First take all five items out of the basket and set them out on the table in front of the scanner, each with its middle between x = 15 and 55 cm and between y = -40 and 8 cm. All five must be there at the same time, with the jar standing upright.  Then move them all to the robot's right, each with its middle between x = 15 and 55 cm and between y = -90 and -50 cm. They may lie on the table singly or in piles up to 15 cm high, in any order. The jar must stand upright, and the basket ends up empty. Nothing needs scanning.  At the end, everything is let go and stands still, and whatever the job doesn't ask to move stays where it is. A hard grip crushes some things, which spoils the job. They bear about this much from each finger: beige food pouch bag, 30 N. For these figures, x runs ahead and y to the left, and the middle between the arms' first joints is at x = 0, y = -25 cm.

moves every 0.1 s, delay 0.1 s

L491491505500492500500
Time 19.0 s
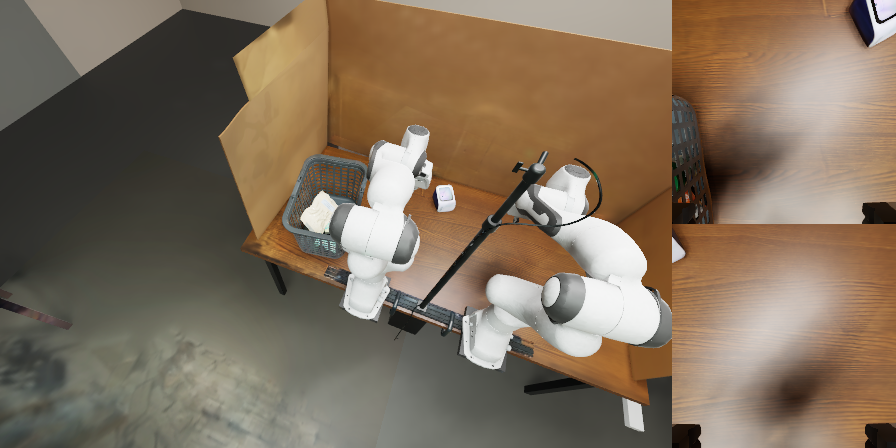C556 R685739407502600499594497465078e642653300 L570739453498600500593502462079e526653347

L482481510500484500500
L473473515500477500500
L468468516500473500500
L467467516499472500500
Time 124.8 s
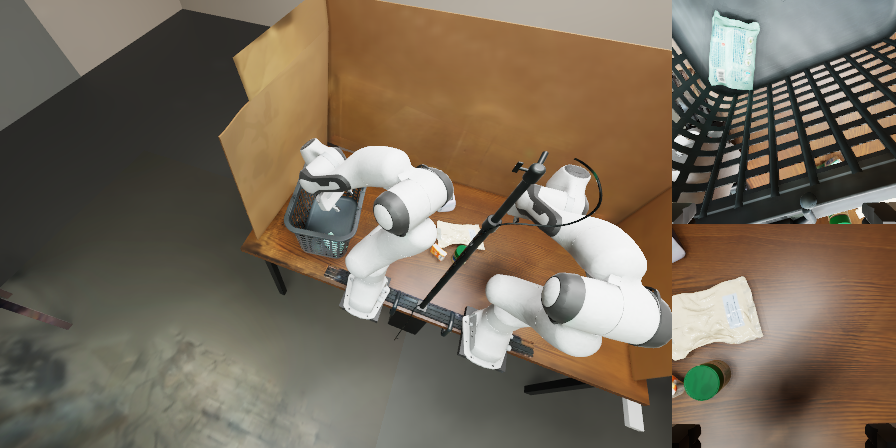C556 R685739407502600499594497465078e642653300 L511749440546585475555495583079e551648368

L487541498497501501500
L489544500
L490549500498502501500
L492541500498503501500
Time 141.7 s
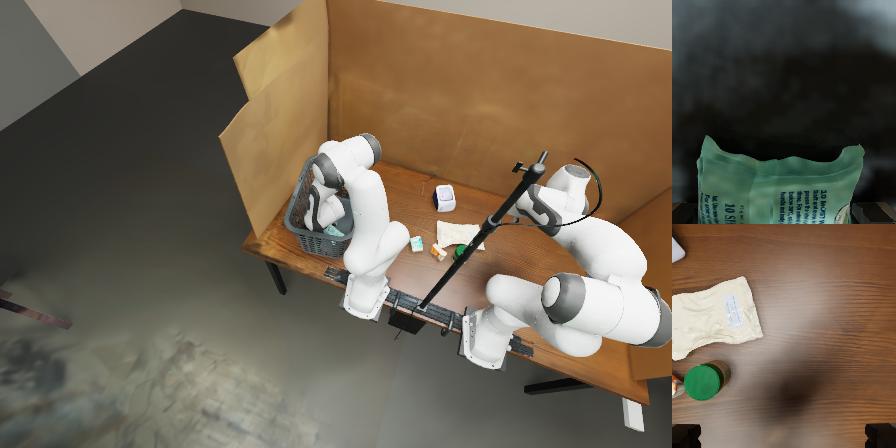C556 R685739407502600499594497465078e642653300 L493815448511598487573501568069e512661415

L499504502
L499504502
L499504502
L499504502
L499504502
L499504502
L499504502
L499504502
L499504502
L499504502
L499504502
L499504502
L499498502
L499492502
L499472502
L499453502
L500431501
L501415501
L503429498
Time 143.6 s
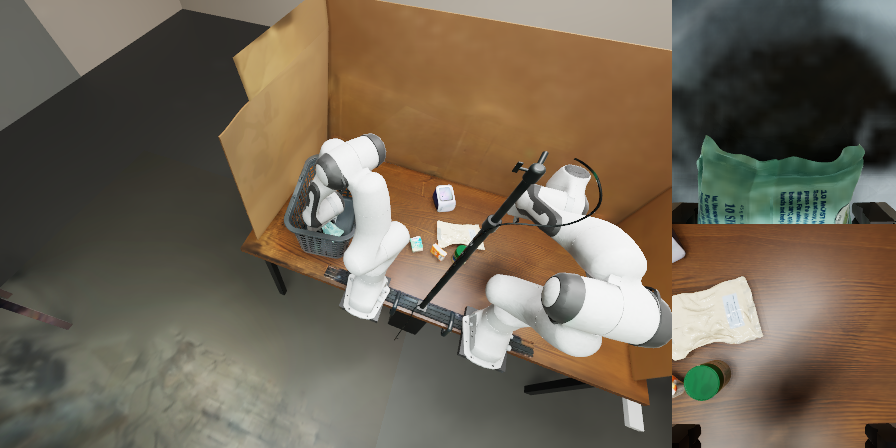C556 R685739407502600499594497465078e642653300 L492807450512598485574501568069e516657410

L507424495
L510422492
L511414492
L510407493
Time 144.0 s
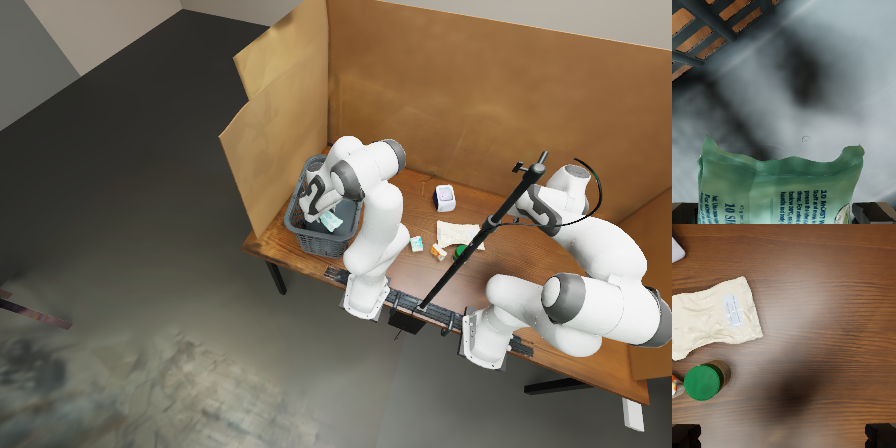C556 R685739407502600499594497465078e642653300 L491788452512598485574501567069e527650394

L509428493
L510428494
L511427494
L521423498
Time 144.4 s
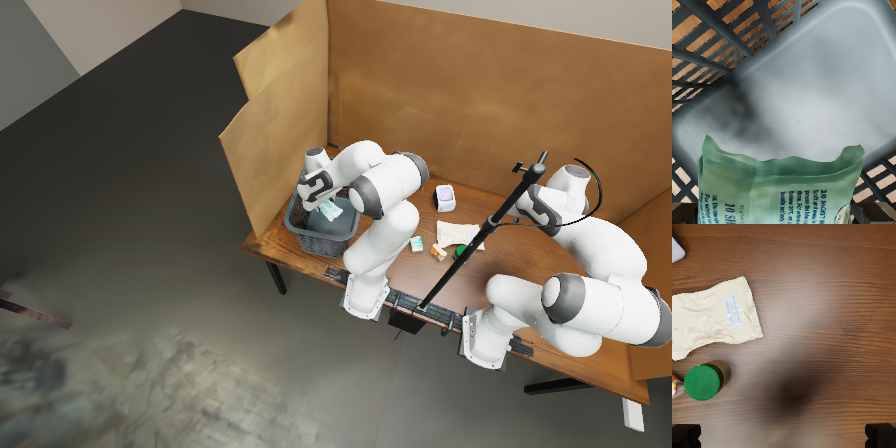C556 R685739407502600499594497465078e642653300 L491767452511598486574502568069e538647378

L531419502
L545439503501502499500
L554459503501503499500
L558478501500504499500
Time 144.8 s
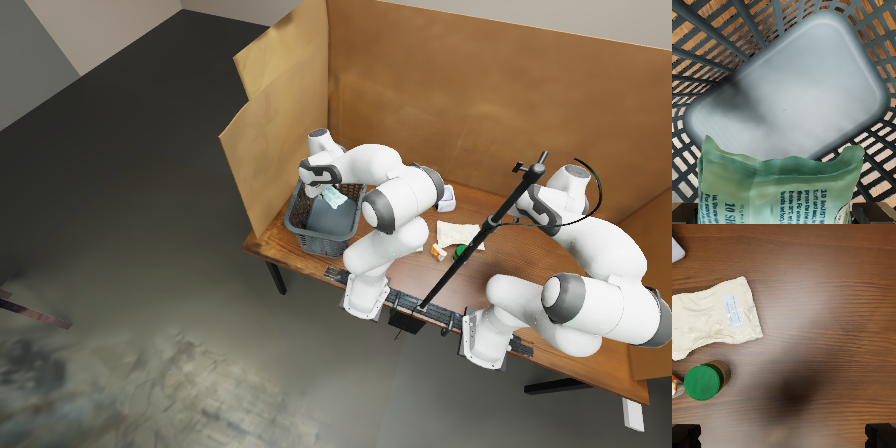C556 R685739407502600499594497465078e642653300 L497748455510599487574501567069e546647368

L547488496499503498500
L546494495499502498500
L547496494499502498500
L552497495499503498500
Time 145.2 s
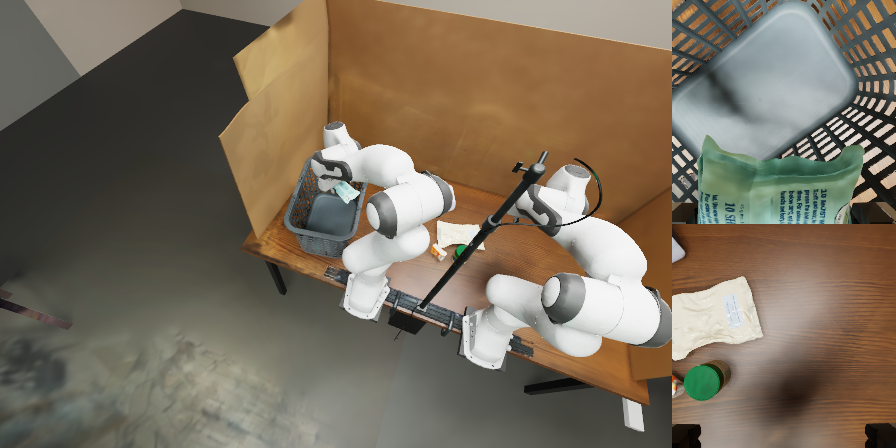C556 R685739407502600499594497465078e642653300 L510746459510599486577501564069e549648364

L545496493
L546495493
L546495494499502499500
L550496495500503499500
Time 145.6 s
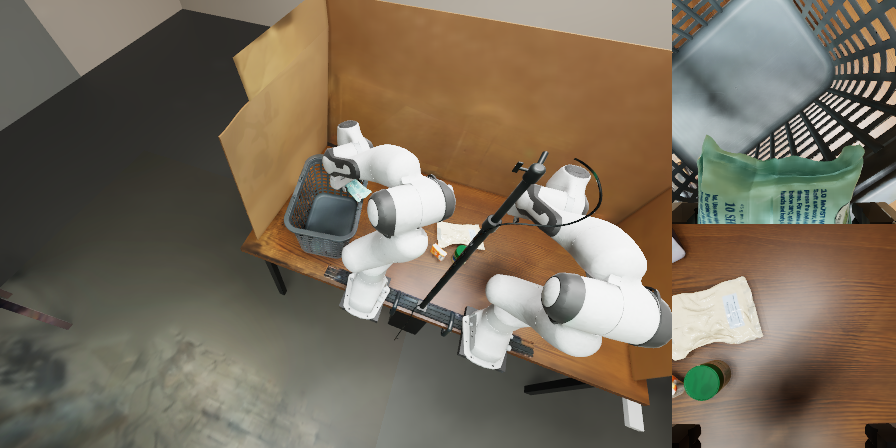C556 R685739407502600499594497465078e642653300 L522746462510598486578501562069e550649363

L542496493
L543496494500502500500
L543497495500502500500
L548497497500503499500
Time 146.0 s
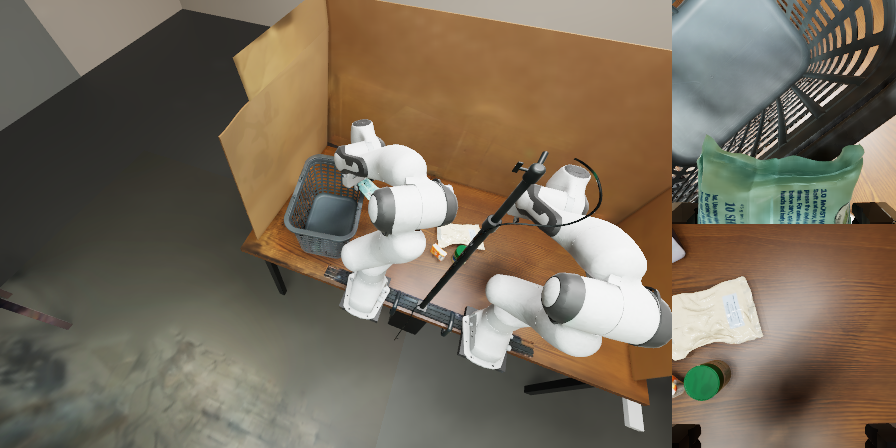C556 R685739407502600499594497465078e642653300 L535747463510598485580501560069e551649362

L540497497
L540500500501502499500
L541503502501502499500
L545506504500503499500
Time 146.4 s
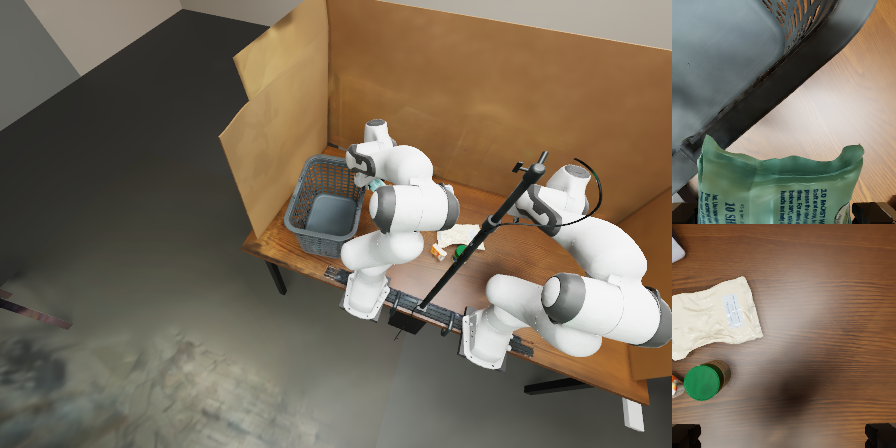C556 R685739407502600499594497465078e642653300 L547748464509598485582501557069e551649362

L538506503
L538511504499503499500
L538515505499503499500
L542520506499503499500
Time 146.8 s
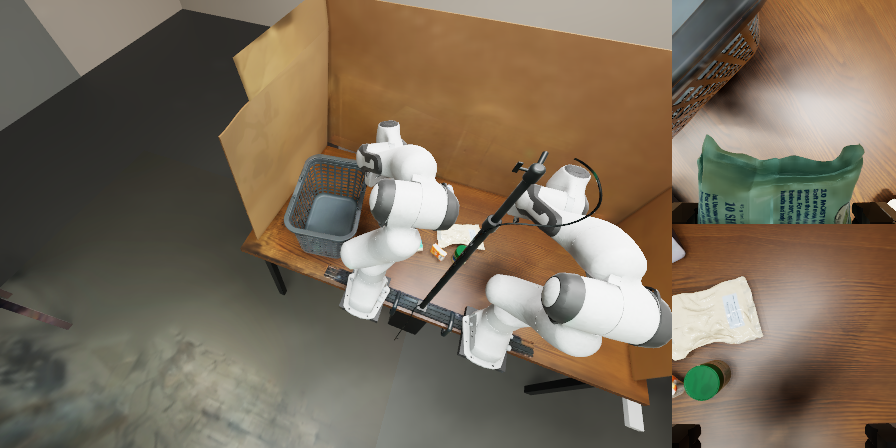C556 R685739407502600499594497465078e642653300 L558751466508599485584501554069e551649365

L535517504499503499500
L534521504498503498500
L533524504498503498500
L535529505499503498500
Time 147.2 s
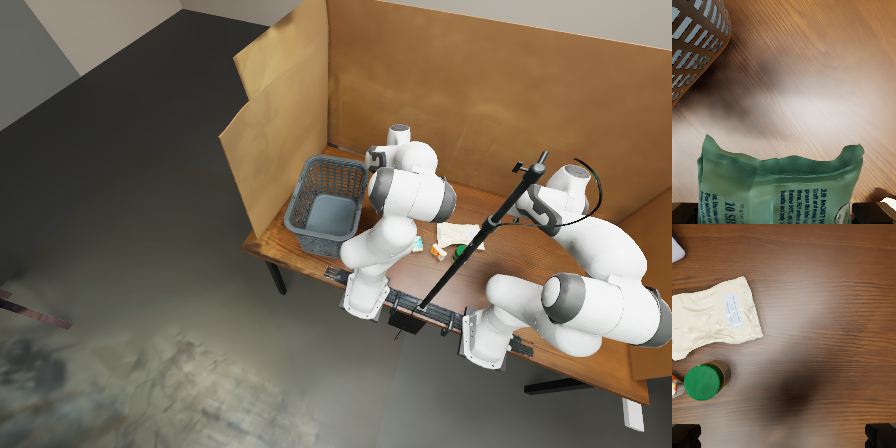C556 R685739407502600499594497465078e642653300 L568757468507599485586501551069e551648372

L529524503499502498500
L527528502498502499500
L524531503498503499500
L524536503499504500500
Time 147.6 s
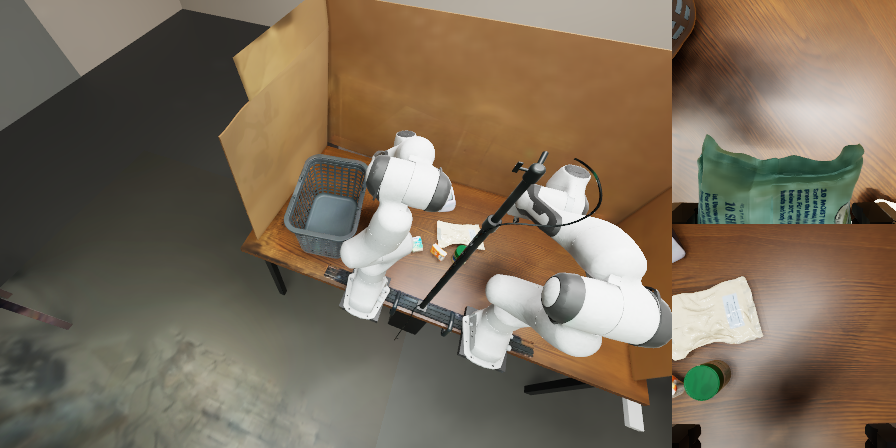C556 R685739407502600499594497465078e642653300 L577766470508599485587500549069e549648382

L520530503498503500500
L520533503498503500500
L519535504498503500500
L521539504499504501500
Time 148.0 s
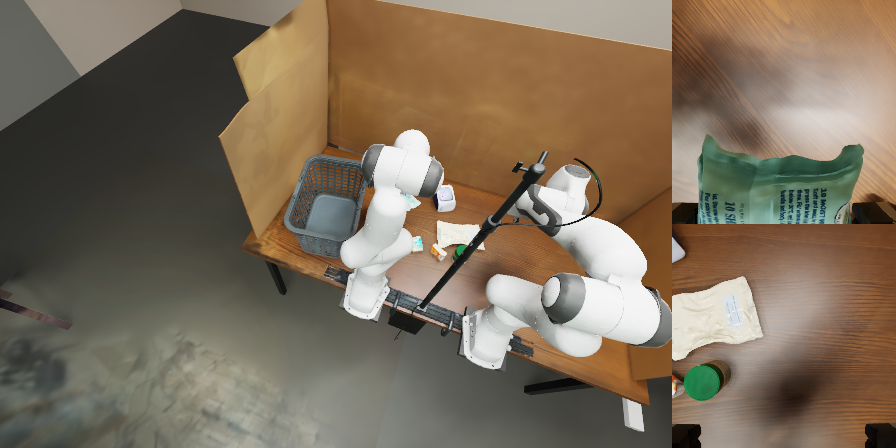C556 R685739407502600499594497465078e642653300 L583776471508598485589500546069e547649394

L518533502499503500500
L519534503498503500500
L519536504498503500500
L519539505499504500500
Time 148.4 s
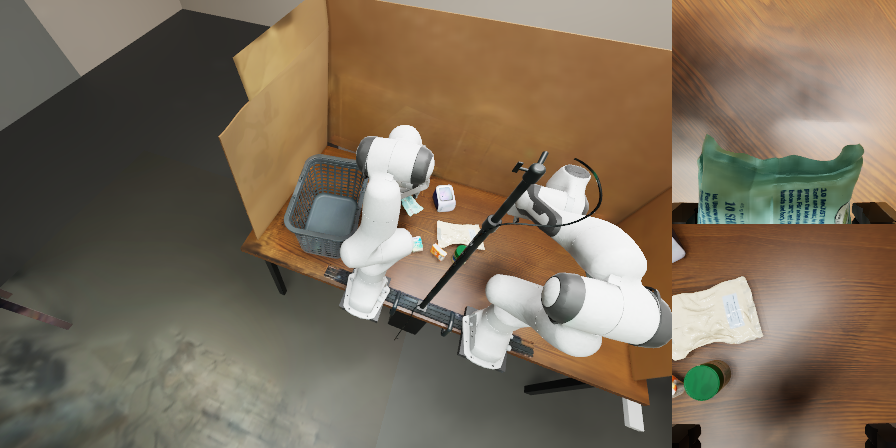C556 R685739407502600499594497465078e642653300 L588787471507598484590500544069e544653408

L516533505499503500500
L513535504
L511538505499502501500
L510540506
